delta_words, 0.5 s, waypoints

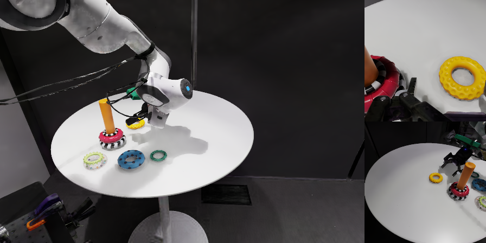R -212 452 817, -66 58 48, 59 0 81, 88. Camera 518, -1 50 87, 100 1 0

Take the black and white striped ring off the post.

R left 27 up 22 near 84 ccw 1 tipleft 1
